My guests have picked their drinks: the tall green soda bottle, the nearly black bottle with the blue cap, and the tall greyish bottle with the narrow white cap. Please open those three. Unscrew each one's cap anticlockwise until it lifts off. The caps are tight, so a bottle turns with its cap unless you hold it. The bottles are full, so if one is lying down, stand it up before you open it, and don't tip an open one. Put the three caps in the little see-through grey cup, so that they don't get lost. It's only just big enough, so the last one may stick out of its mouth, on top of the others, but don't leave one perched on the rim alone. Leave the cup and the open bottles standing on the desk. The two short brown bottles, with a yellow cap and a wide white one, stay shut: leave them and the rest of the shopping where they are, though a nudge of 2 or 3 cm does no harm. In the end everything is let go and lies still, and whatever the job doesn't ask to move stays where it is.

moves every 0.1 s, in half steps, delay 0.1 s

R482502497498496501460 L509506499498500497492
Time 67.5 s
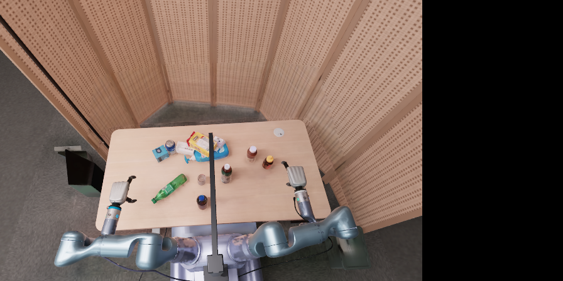C559 R589790372461585535473453584100e613720294 L395788347543582538491462592100e379712273

R462504494496492500460 L518512499499500494492
R424510488491484501481 L540530498496502486500
R397514485489478502500 L556544498492504479500
R379516482488474503500 L571554496491504473500
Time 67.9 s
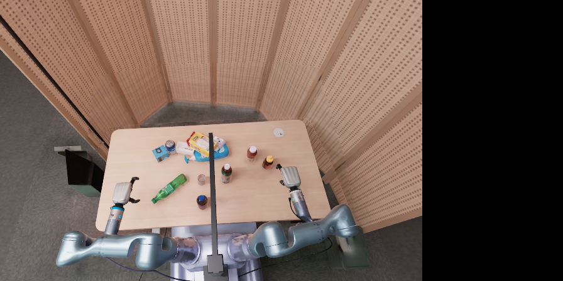C559 R578792370459586529467456584060e613720296 L400792347548579537490464593094e379716274

R376516481486474504500 L577558497491504473500
R376516481486474504500 L579560496489504472500
R379518482488474503500 L579558496490504474500
R378518480488472503500 L580558495490504475500
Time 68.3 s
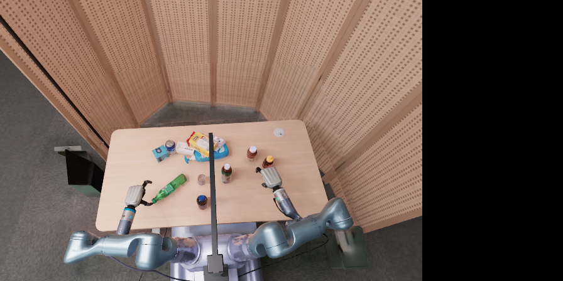C559 R557794367454588515454463581060e611721301 L413802346562572531486471595094e379725276

R375516480488470503500 L582560494488504475500
R375514480489468502500 L580558495489502476500
R377516479488466500500 L580558495490502478500
R377516479489462497500 L582556494490502478500
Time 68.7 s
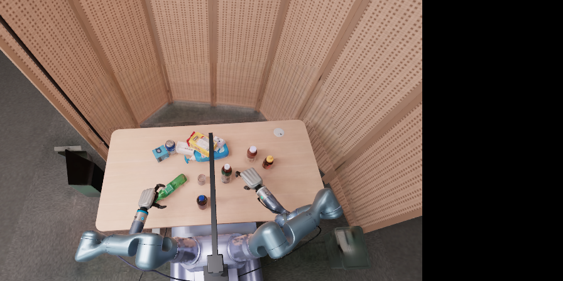C559 R529798362453588495436470571060e605725313 L430815346575562524484482597094e382740278

R377516479489462497500 L585556495490502478500
R378518476493464495500 L585554495491502480500
R378520473493466492500 L585554495491502480500
R381518462495472484500 L583548496492502482500
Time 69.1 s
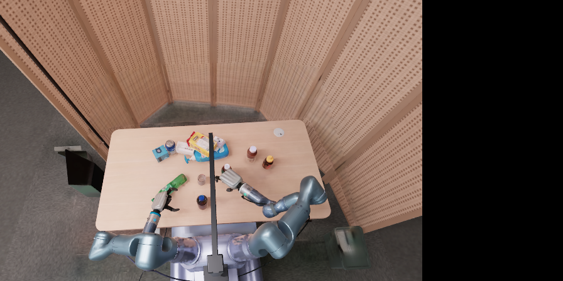C559 R504802358459589478419476554060e593727327 L446826345583552519483490598094e388753280

R386518455499478478500 L582546499493502483500
R401524448501486474500 L570532501494502485500
R419530456505494469500 L559522503493502488500
R453528470502498476500 L538512506495500491500
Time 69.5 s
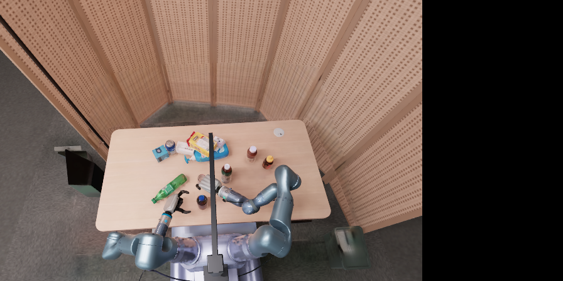C559 R485806351477594475410489542060e573728340 L459834344588545516484497599094e395763282

R479522484502498483500 L525506504498500492500
R496512500502500492500 L511502503
R495502499 L505500501
hold
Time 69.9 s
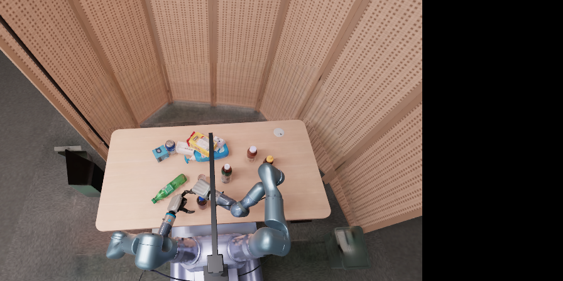C559 R479811347490597477408500540060e557728344 L464835345590541515484500599094e398766283

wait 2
R500512500 L520500502
R500524500 L537502504
R503538498 L551504505
R501544497 L555506508
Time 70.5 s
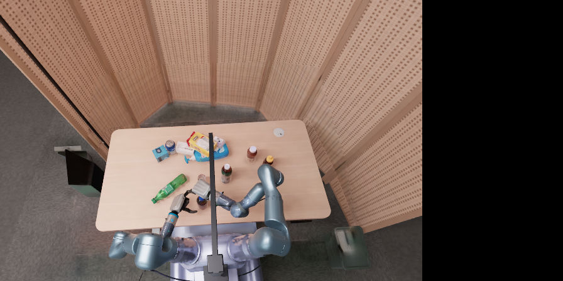C559 R479814348489597477409499540060e557731343 L469836345590541515484499599094e400767283

R502536496499498498488 L548506507499500498484
R501526497499498498488 L536504507499500498484
R500512500500500500460 L518502503500500500460
R501506497500500500460 L505500501500500500460
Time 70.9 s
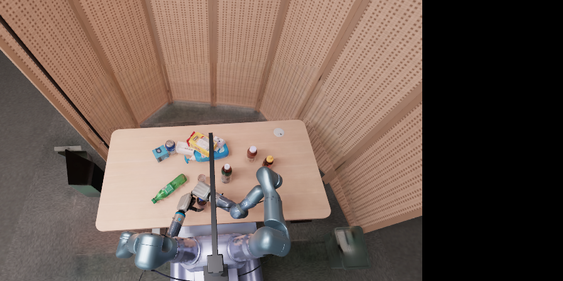C559 R478820347490597477408500540037e557736343 L477837346590540514484500599068e405771284

R502502499500500500479 L500502500500500500460
R501502497500500500479 L500502500500500500460
R501502497500500500479 L500500500500500500460
L497500499
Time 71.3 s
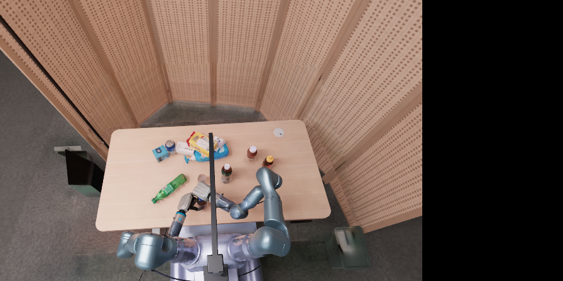C559 R479820347489597477408499540027e557736342 L478837347590540514485500599058e405772284

L497502499
hold
hold
R502500499499486498490 L500500500498508501490
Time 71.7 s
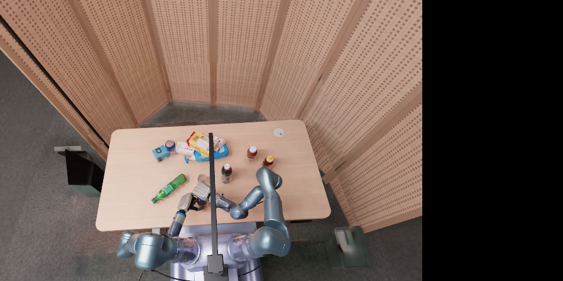C559 R479820347489597477408499540027e558736342 L478837347590540514485500599058e405771284

R502500499499474498490 L498500501498516501490
R501500497500456500490 L498502501500530500490
R501502497500444500490 L498502501501540502490
R504502495502448496490 L498502501503536505490
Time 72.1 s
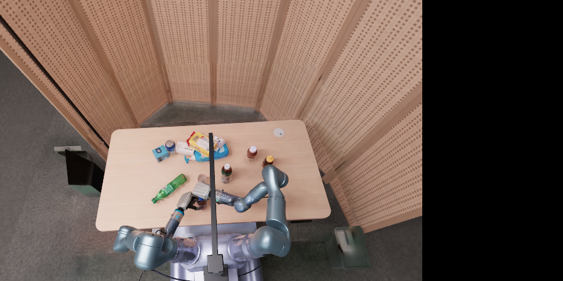C559 R478820348494596474402499520027e563731342 L478837347592539501498501600058e402767290

R504502495503458498490 L500502500502530503490
R502500496502466499490 L500502500501524502490
R502500499506466499490 L499502503502522503490
R500498500508454498490 L498500504501528502490
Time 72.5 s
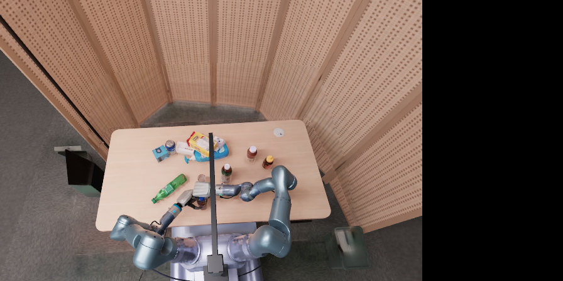C559 R479820347501596471400499494027e569730341 L478837347590539483518500598058e401762299

R499496498506444499490 L498500504501536502490
R501494497509438499490 L499502503504538502490
R500494496505440501490 L499502503505538504490
R501484495503460501490 L501502502504528502490
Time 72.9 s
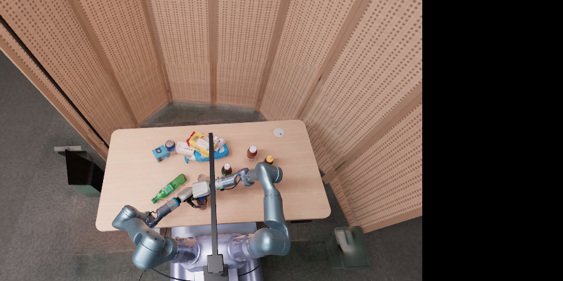C559 R479819348510596476409500459027e554723344 L478837347584539463540501591058e404758308

R501472495503476501490 L502502499504516502490
R500462496500490500490 L502502496501506502490
R499458498
R497472499
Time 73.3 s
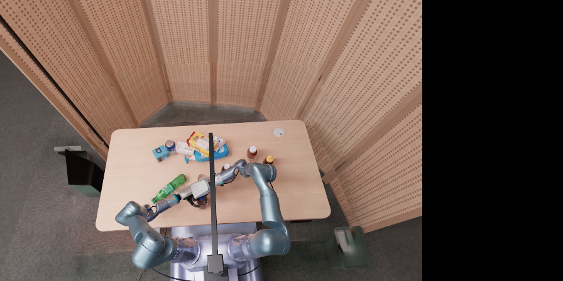C559 R479814347514597479416500446027e548721344 L478837347580541455549500587058e407757312

R497488502
R497496499
R498496501
R498494501
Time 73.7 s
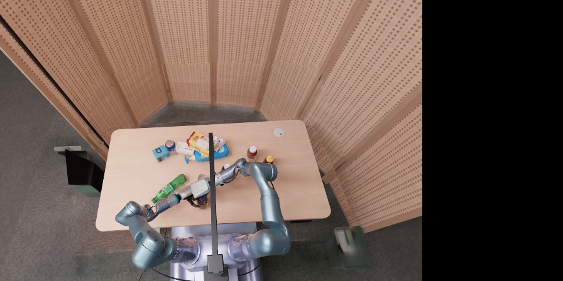C559 R479812347514597478416500446027e548718344 L478837347580540455549500587058e407757312

R497494502
R497496499
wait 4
R500488512500504500490
R500476521500508500490
